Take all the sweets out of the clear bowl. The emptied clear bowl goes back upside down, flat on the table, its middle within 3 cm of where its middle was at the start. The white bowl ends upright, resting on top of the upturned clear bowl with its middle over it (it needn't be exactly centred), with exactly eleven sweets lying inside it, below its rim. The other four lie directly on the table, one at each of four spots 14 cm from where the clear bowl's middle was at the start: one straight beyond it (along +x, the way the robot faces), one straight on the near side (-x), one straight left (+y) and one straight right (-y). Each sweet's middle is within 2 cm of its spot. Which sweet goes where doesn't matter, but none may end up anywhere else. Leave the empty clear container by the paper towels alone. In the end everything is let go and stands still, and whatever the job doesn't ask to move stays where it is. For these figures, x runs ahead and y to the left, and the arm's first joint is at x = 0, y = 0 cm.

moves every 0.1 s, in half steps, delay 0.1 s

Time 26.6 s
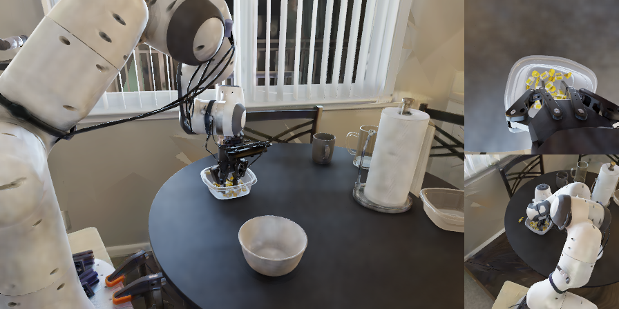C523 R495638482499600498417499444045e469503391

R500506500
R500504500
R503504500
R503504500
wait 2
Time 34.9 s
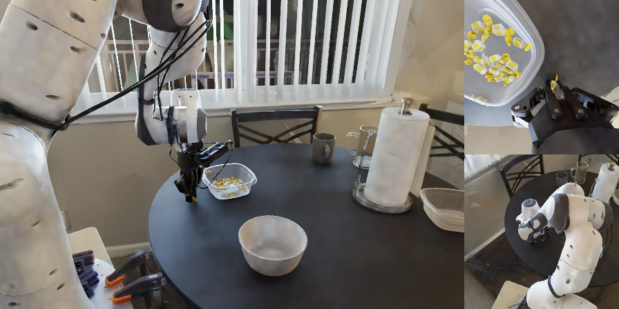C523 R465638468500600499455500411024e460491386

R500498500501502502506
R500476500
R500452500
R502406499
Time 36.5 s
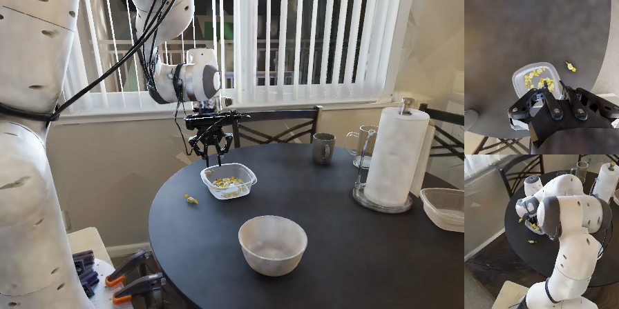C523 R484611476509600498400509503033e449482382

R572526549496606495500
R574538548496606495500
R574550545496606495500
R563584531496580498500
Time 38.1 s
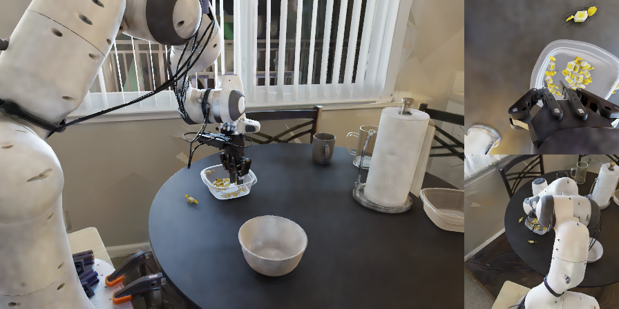C523 R502631481508599491437512577033e459499397

R507518505
R505510503
R504502502
R502496499
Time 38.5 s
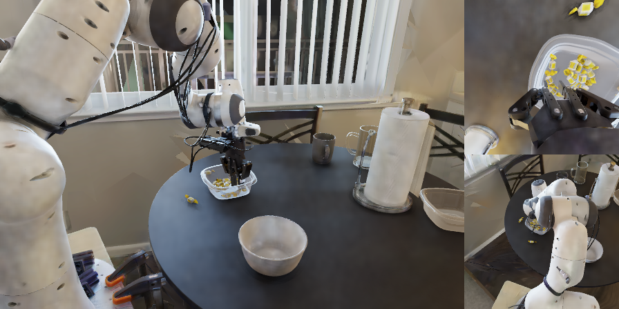C523 R503634482509599490437514576033e459501399

R500494497
R498494494
R498496494
R496496493
R498496494
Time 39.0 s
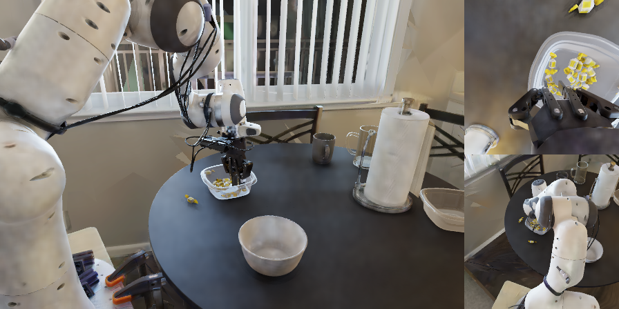C523 R503634483509599490437514577033e460501399

R496496495
R497496497
R497496497
R497496497
R497496497
R497496497
R496496498
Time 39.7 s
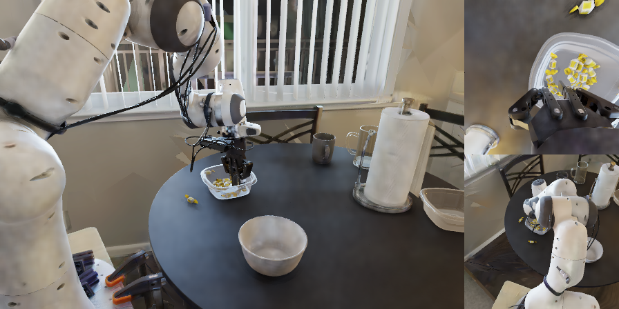C523 R503634482509599489437514577033e460501399

R496498498
R496500498
R496500498
R497502497
R497504497
R497508500
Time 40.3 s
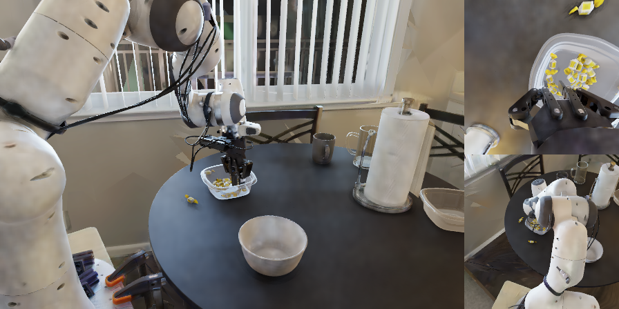C523 R503634482509599489437514576033e459501399

R500512500
R500516500
R502520499
R502524499
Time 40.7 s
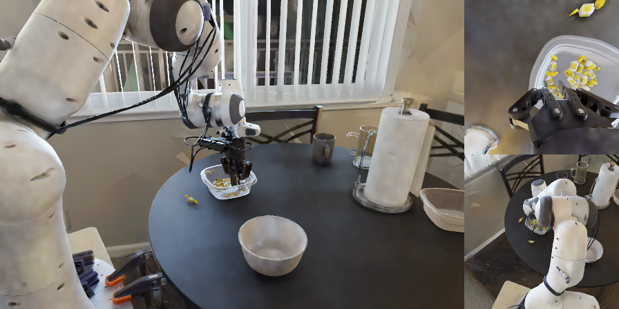C523 R502634481508599488437514576033e459501399

R504524499
R505522503
R508518506
R511516509
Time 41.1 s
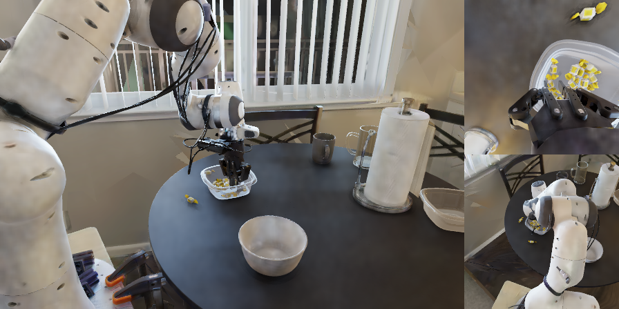C523 R501636480508599487437515576033e459501399

R511516509
R512516511
R511514509
R506512508
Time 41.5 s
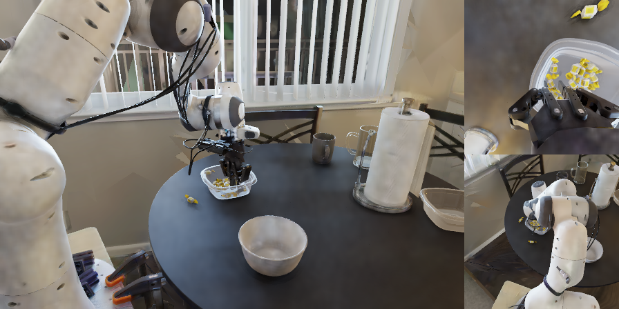C523 R502636480508599488437514576033e460501399

R505508506
R504502505
R504498505
R504498505
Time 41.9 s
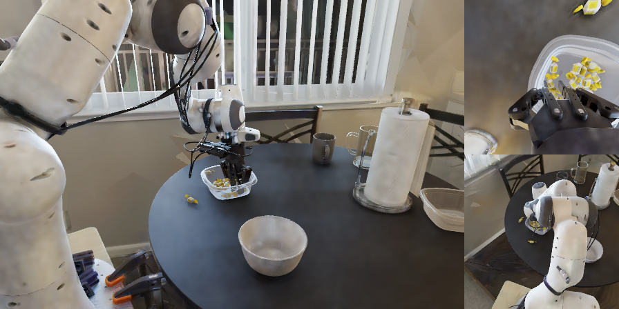C523 R502638481509599489437514576033e460502399

R503498503
hold
hold
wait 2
R500500500498500501467
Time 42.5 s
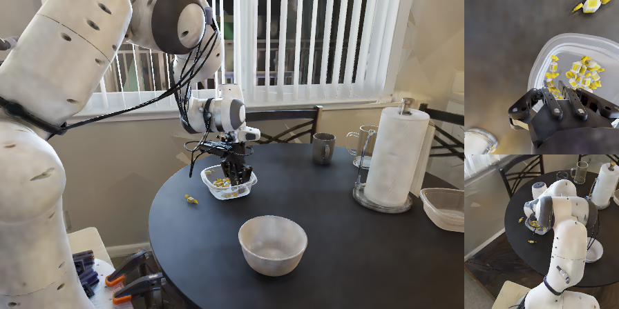C523 R503637481509599490437514577033e460502399

R500498500498500501467
R500496500498500501469
R499496498498500501479
R497496497498500501480
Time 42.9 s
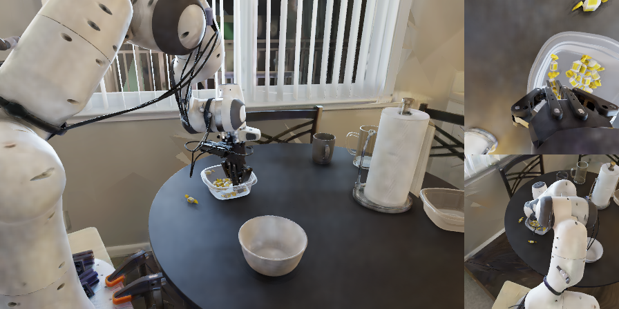C523 R503637481509599490437514577021e460502399

R496496495498500501480
R494472500498500501480
R491446502
R488396502498510501490
R486352499498518501490
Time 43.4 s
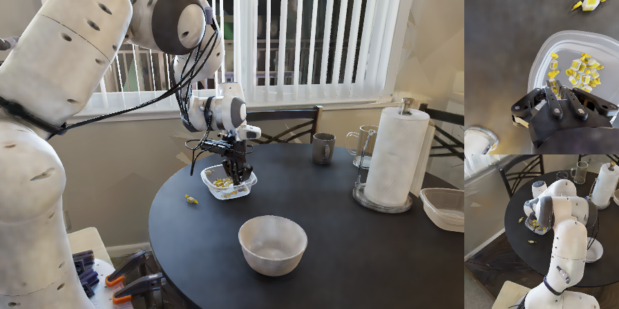C523 R504635482509599489438514577021e460501399

R495354475500550503490
R504376452501576502490
R510418437501584502490
R513454432500582503490
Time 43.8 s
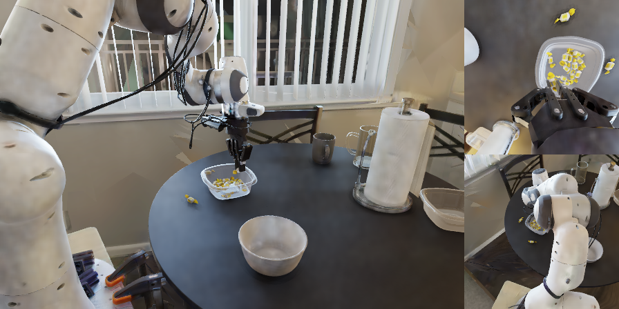C523 R505616481507599487458514590021e456494395

R508478438500566503490
R499488449500552503490
R490492464500532503490
R485490473500518503490
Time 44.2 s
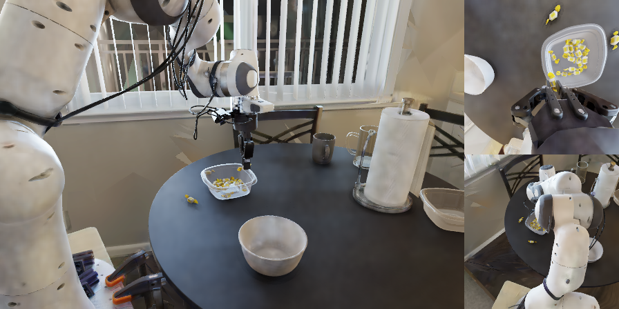C523 R509613475503599486489514598021e455491392

R482490479500510503490
R482488481503506503490
R482488481
R483488480
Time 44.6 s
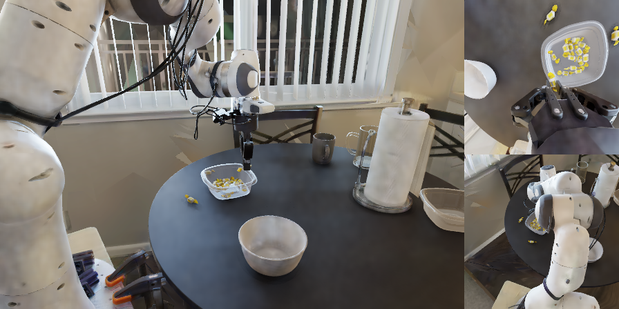C523 R509613474502599486493515599021e455491392

R487490482
R493492488
R498496494
hold
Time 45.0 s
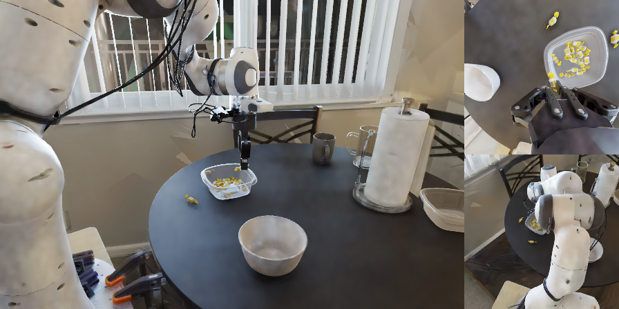C523 R507611472500599485495515599021e454489390

R502504506
R504506507
R502506506
R502504506
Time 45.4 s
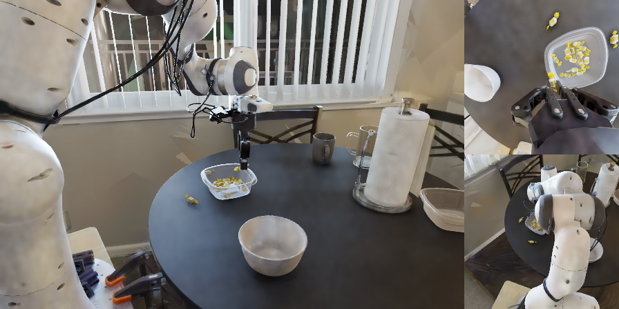C523 R507611471501599486495514599021e453488389

R502504506
R504504505
R503504503
R503504503
R501504504
R503504503
R504502505
R504500505
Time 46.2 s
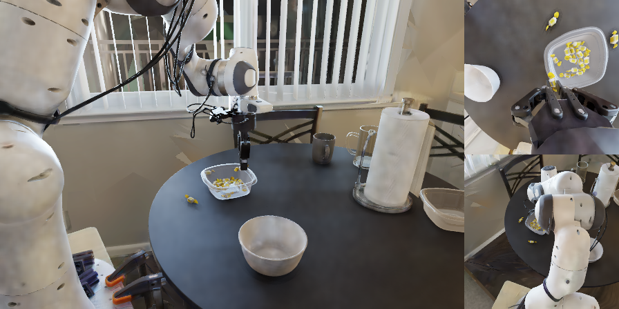C523 R507611472501599487495513599021e453488389

R504500505
R504498505
R503498503
hold
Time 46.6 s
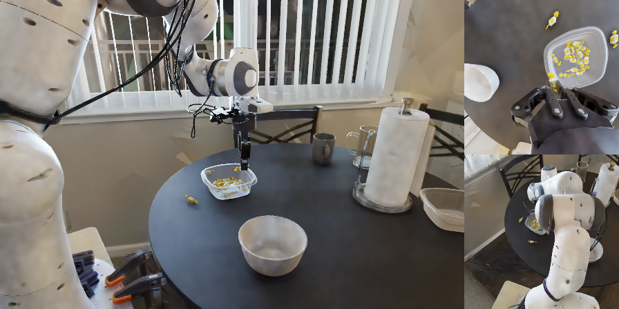C523 R507612472501599487495513599021e453489389

hold
hold
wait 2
R513506476497504500490
R530512454497508500490
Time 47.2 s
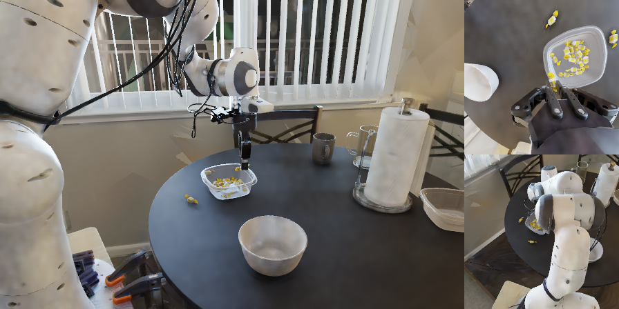C523 R507612472501599487495513599021e454489390

R543546433497512500490
R547578416498512501490
R530608430500508500490
R513624450
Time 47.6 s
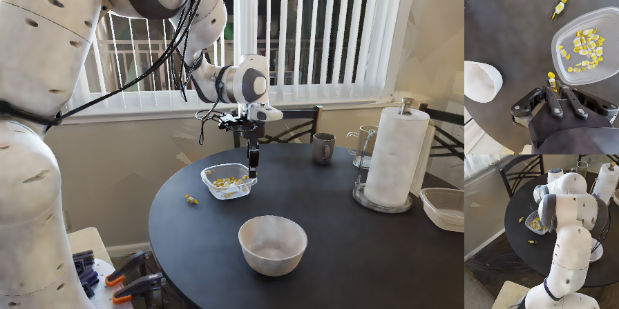C523 R514617464499599486500514599021e457490389

R497608471
R493584485
R495552491
R498530491
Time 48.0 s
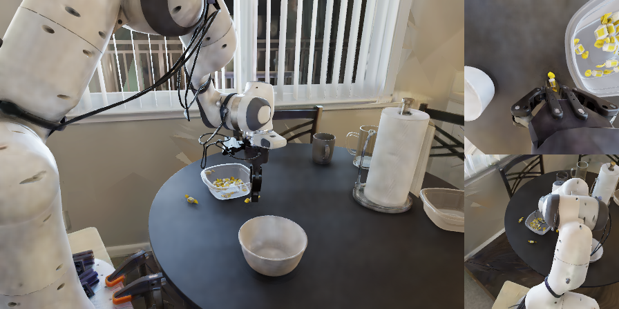C523 R515634459497599486501514599021e462496391

R502512493499500493490
R500504494499500493490
R500500494499500493490
R500500494499502493490
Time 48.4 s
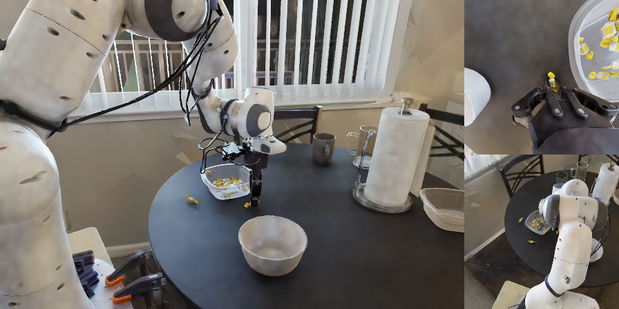C523 R515637459497599486500514599021e463498392

R500500494500502494490
R500500494500502494490
R498500494
R495498494
R493496495
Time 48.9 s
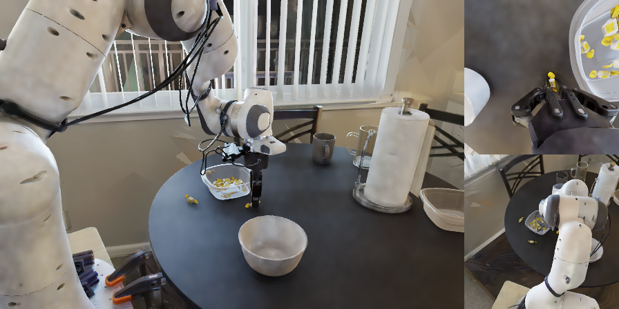C523 R515637459499599487501513599021e463497392

R496494495
R499492496
R499490496
R500492497
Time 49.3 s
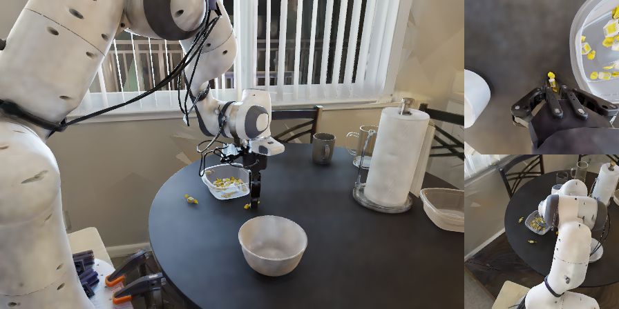C523 R515637459499599486502514599021e462497392

R499496498
hold
hold
hold
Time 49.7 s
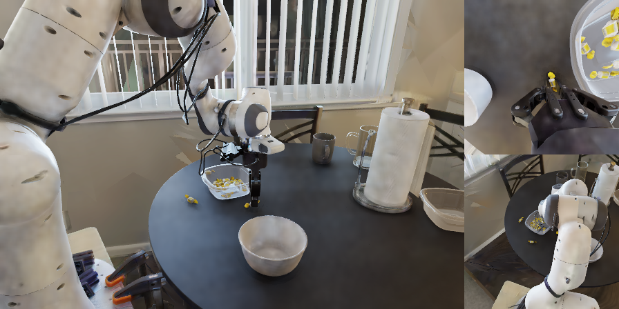C523 R515636458500599486502514599021e462496392

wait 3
R501500502500500500519
R501500502500500500519
R501500502500500500519
R501500502500500500512
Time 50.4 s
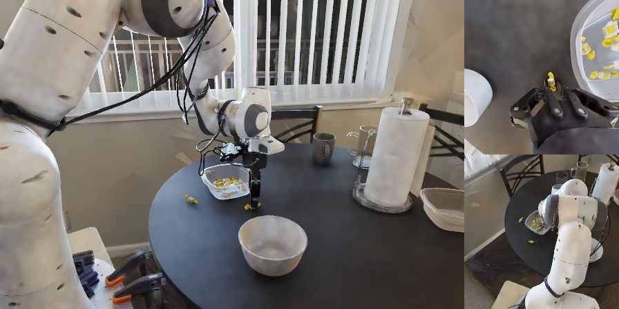C523 R514636458500599486502514599032e462496392

R501474504
R501450507
R497398518498492501500
R492354525500486503500
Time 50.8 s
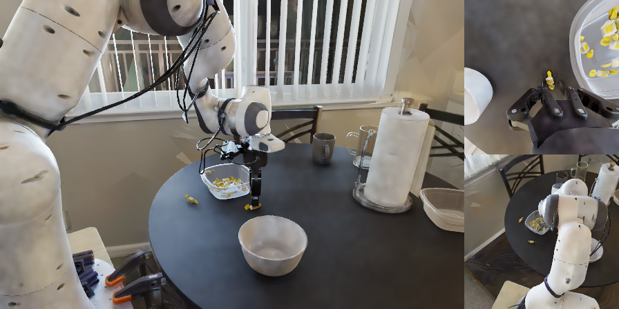C523 R515634459501599487502513599039e461495391

R474362537501452507500
R460390546503422510500
R449438545505400512500
R448478541503390513500
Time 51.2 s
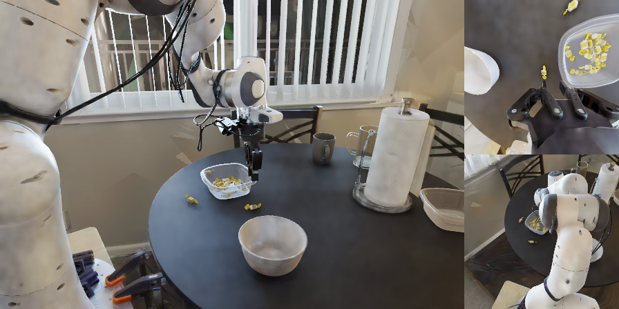C523 R513615466504599489478512597039e455488387

R451502536503386513500
R456510534505382512500
R458510540506382510500
R460512546509382511500
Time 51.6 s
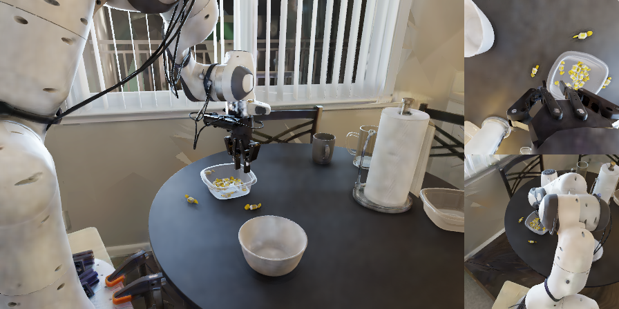C523 R505613472503600492429508570039e455487386

R460520549511382509500
R462528551511382509500
R471562540511402509500
R476594531508422509500
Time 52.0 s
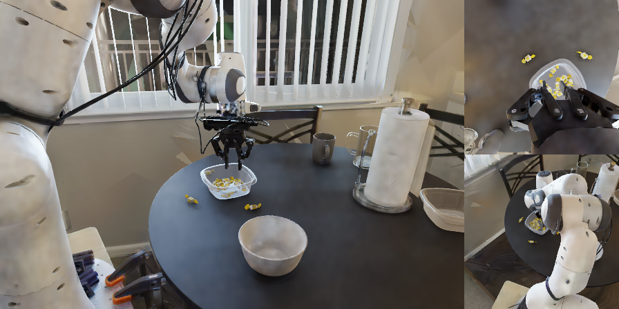C523 R498615478503600496402503520039e457488386

R489606517506452508500
R493606511505472506500
R500582506505486503500
R504558502504490502500
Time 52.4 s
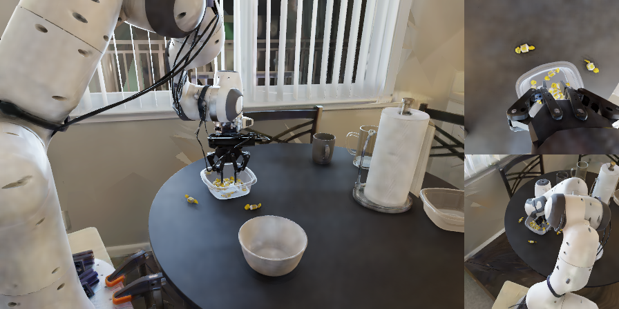C523 R495629479500600498400500496039e462494389

R508530504506494500500
R508512506504494499500
R509502508504494499500
R508502506
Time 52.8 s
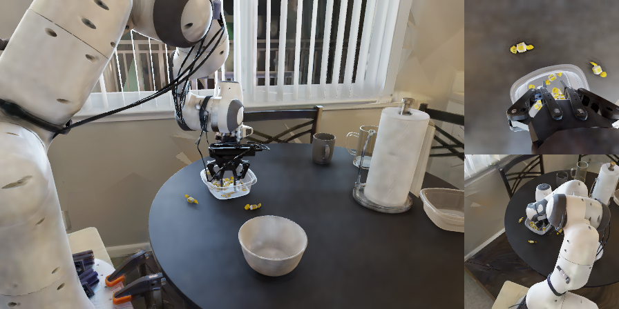C523 R494634478500600498400500495039e464497390

R506502508
R508502506
R507502505
R505502503
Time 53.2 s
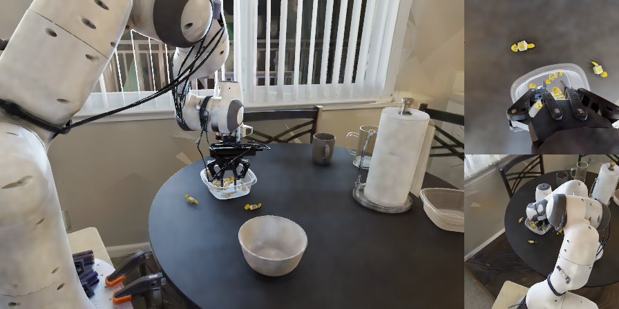C523 R495634479500600499400500493039e464497390

R504502502
hold
hold
hold
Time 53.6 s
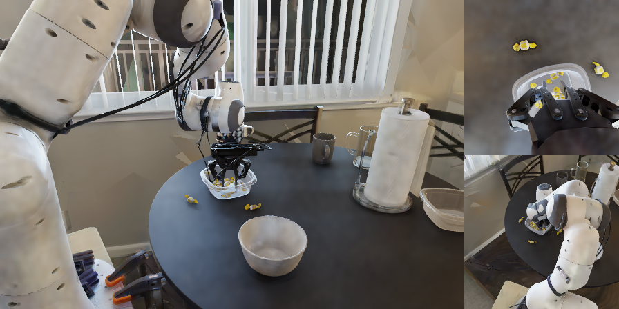C523 R496634479500600500400500492039e464497390

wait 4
R501504504
R501508507
R501512507
R501516507
R501518504
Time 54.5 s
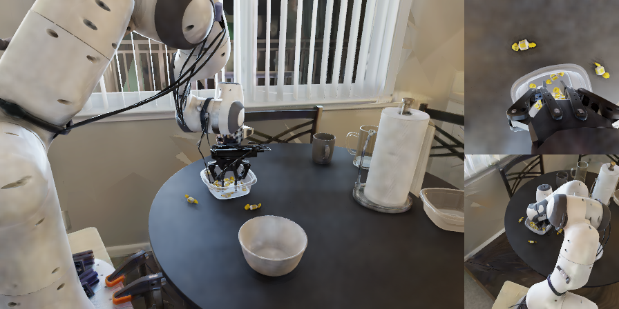C523 R495635479500600500400500492039e465498390

R500520500
R502516499
R498510501500498500500
R494504502498496501500
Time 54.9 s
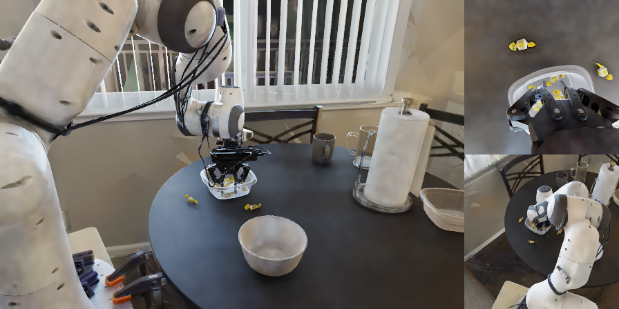C523 R495638479499600500400499491039e466499390

R490500503498488501500
R487498506500482503500
R482498507498476504500
R481498508497472505500
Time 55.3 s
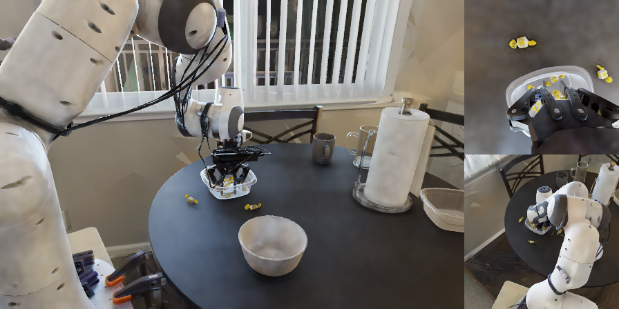C523 R494638479499600500401499485039e466499391

R483498504495472507500
R486498502495472507500
R490498501495476507500
R490498501495482507500
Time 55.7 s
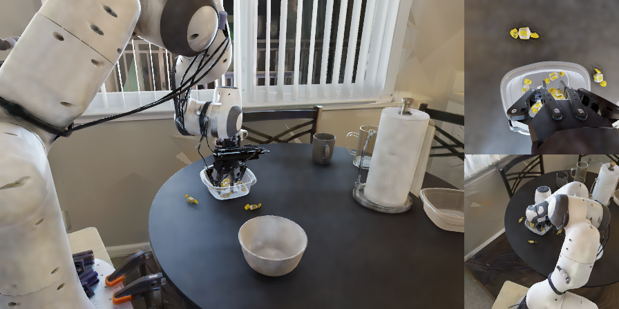C523 R492638480497600500404497472039e467500391

R492498499495488504500
R494498500495494504500
R496498498495496504500
R495498497495498504500
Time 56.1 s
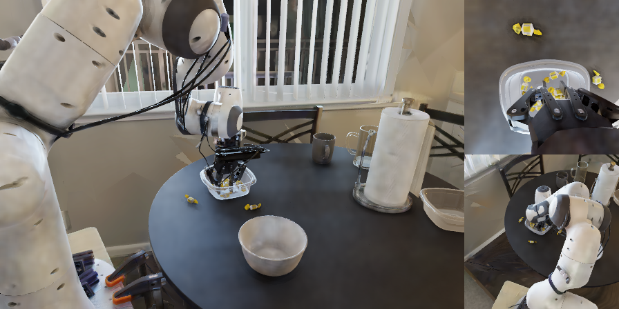C523 R491638480496600500406496466039e467501390

R495498497
R496498498
hold
hold
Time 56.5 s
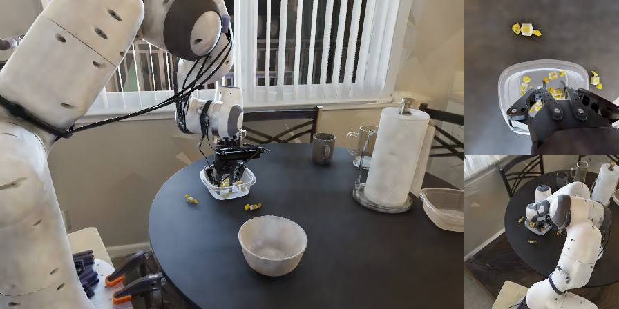C523 R491638480495600498406495465039e468501390

hold
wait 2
R501482502500510497500
R504464502500518494500
R504462499498540488500
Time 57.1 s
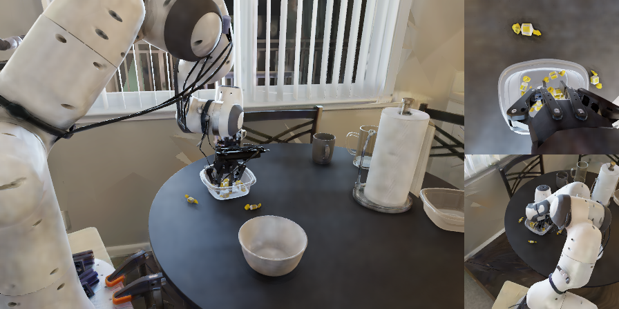C523 R491638480495600498406494466039e468501390

R505462493497556484500
R503468487496572480500
R503474482495582475500
R504478476495586473500
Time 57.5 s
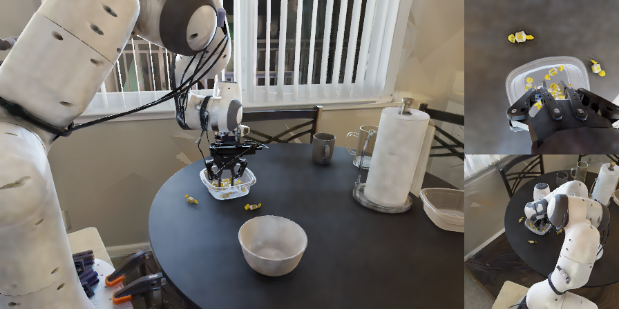C523 R492635481499600498400499491039e465499391

R504480476497586471500
R506480476498578473500
R508480478501568476500
R508482478500554479500
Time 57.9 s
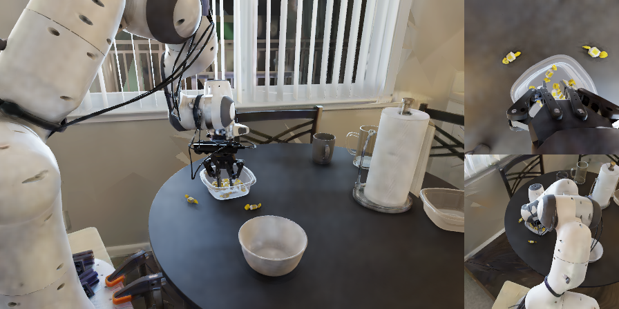C523 R493634480508599493405509530039e459497395

R508482478501542483500
R505484478501526486500
R503484479501516489500
R502484480501510492500
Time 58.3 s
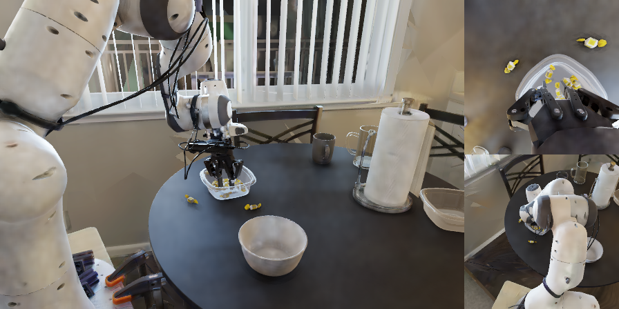C523 R493634480512599491413514547039e456496397

R502482480501508492500
R501482483502506493500
R501482483500506494500
R498484486500504494500
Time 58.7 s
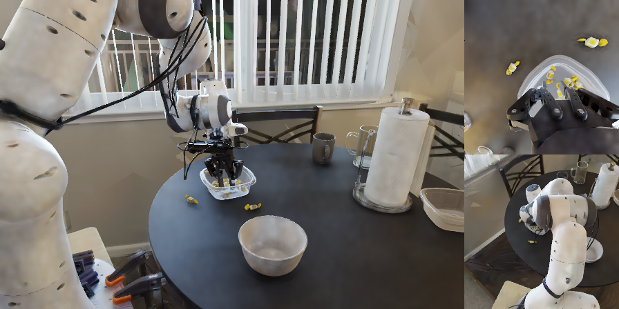C523 R494634479513599490414516549039e455496397

R498488491
R497494497
R497500500
R501506502
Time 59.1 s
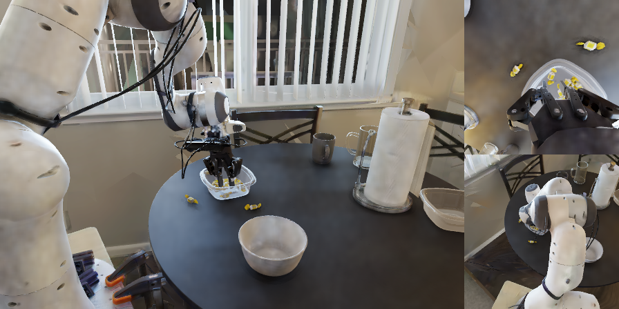C523 R493631477515598490415518550039e453493396

R503506503
R503506503
R502504506
R501504504
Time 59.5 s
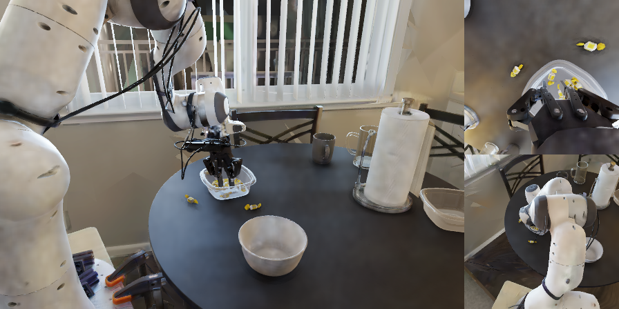C523 R493631477515598490416518550039e453493396

R501504504
R501504504
R501504504
R501504504
R501504504
R501504504
R502504506
R502502506
R502500506
hold
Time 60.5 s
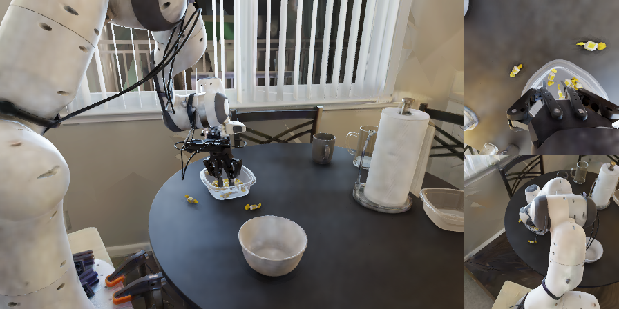C523 R493632477515598491416518551039e453493396

hold
hold
hold
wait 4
R500506497500500500485
